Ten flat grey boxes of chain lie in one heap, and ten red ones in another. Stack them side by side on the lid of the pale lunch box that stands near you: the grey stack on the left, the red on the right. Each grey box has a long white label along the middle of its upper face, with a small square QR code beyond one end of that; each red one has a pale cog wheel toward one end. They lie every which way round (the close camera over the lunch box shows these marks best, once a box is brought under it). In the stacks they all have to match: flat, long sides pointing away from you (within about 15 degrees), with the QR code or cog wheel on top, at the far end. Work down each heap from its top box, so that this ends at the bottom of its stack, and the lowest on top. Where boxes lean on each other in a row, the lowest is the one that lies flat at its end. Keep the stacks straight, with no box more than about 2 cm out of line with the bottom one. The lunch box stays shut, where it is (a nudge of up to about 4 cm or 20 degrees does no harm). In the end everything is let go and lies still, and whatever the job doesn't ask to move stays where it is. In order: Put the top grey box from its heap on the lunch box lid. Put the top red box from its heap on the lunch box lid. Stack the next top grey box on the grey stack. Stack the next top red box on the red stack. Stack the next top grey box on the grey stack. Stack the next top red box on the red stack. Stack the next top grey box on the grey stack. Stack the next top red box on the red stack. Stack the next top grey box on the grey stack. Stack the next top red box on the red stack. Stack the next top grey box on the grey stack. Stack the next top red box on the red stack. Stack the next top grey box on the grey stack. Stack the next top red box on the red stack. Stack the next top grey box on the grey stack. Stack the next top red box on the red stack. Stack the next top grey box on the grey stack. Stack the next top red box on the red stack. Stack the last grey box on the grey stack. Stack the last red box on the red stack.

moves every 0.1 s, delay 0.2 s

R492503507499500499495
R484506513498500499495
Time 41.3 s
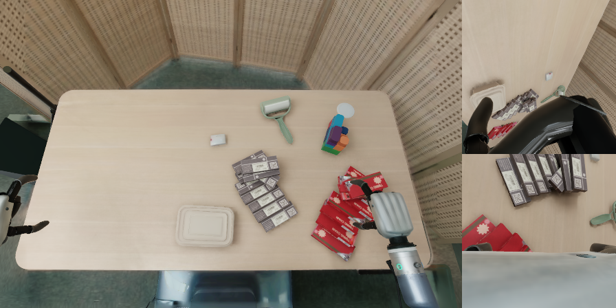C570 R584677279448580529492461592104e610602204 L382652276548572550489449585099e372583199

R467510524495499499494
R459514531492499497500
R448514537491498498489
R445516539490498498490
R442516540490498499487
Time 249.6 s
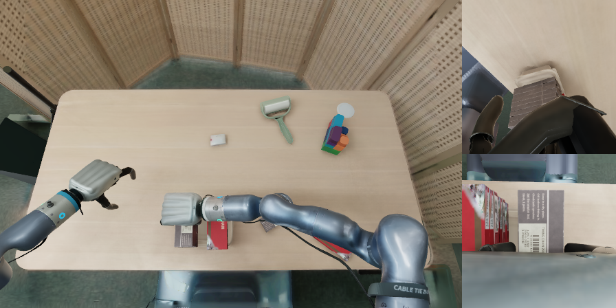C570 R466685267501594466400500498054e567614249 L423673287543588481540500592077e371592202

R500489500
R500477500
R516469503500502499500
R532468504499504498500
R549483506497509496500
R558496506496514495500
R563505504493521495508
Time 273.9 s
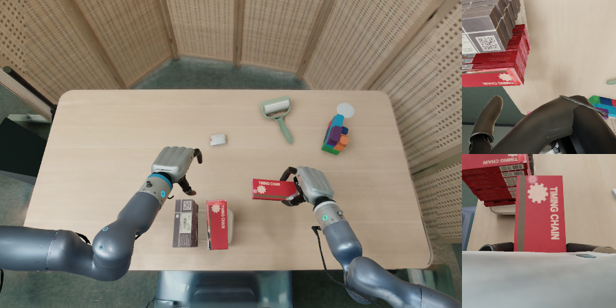C570 R533677290430571496501507600054e602610220 L476664296555583488511507599079e406591251

R469484515504499492490 L550502504504493499500
R477488510503500495490 L552507503503495499500
R489495505 L540511500
R494498502 L528513498
L516511500
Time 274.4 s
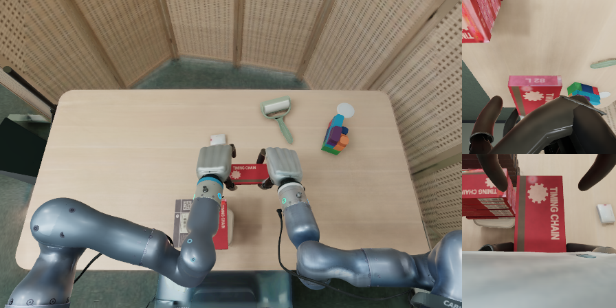C570 R518669298443582499498500600054e584608243 L501666299558582501497500600079e436600258

L512508499
L506504500500500500460
L502501499500501500460
L501500500500500500470
L501500500500500500477
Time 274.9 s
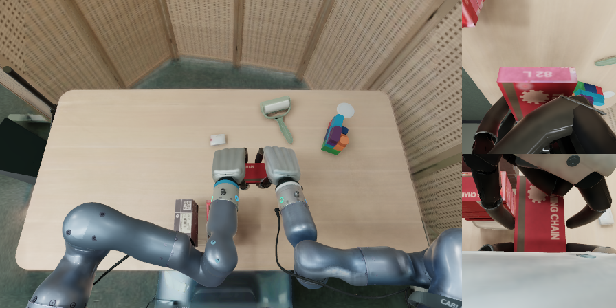C570 R517668299443582499498500600054e583608243 L508669299558582502497500600058e444603257

L501500500500500500477
L500500500500500500477
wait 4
R500500500500499500529
R500500500500499500529
R500500500500500500517
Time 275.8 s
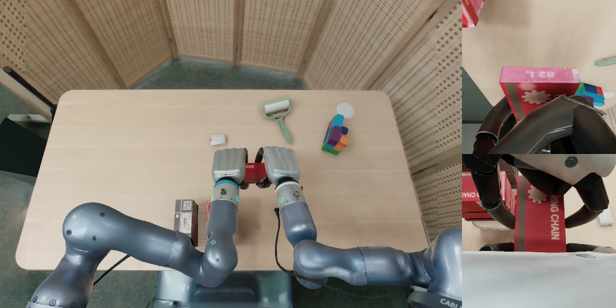C570 R517668299443582499498500600054e583608244 L508670299557582502497500600056e444603257

R503500501500501500506
hold
hold
hold
R508492500
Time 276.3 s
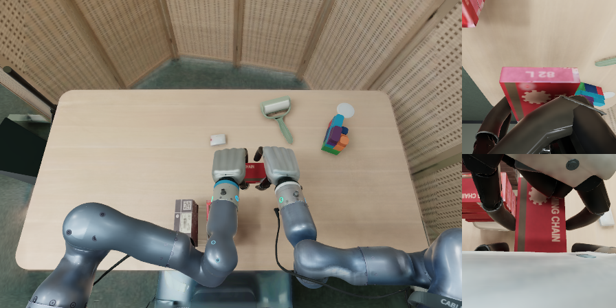C570 R517669299442582498497500600070e584607243 L508670299557582501497500600056e444603257

R515484500
R519481505501498499500 L494499495500503500490
R520481509501496499500 L488499490500506500490
R521494503501485495508 L483500488500513500490
R521508495502473492508 L484500486500519500490
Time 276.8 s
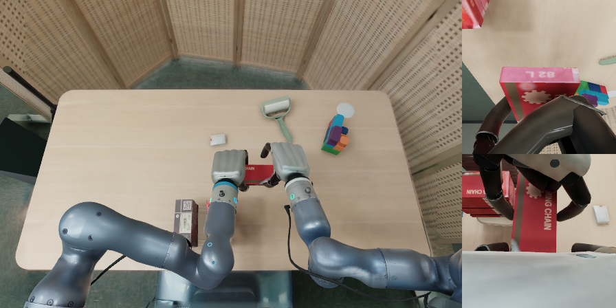C570 R522663300443582497495500600070e589601239 L507669297558582499501500600056e440603257

R516516475501473492505 L484501486500525501490
R510517460501477493500 L485501485500530500490
R502511471500487497500 L485501484500531500490
R502504490499497499500 L486502483500532500490
Re499496502 L487502481500532500490
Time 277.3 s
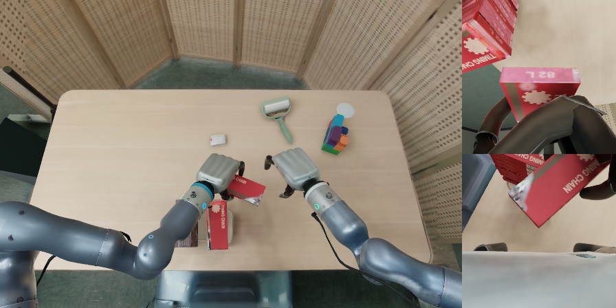C570 R528666291457588480456500590074e602593225 L500669290552582476543500591056e416596255

L486502482500532500490
L487503481499532500490
L487503481499532500490
L488503480499532500490
L489503479499532500490
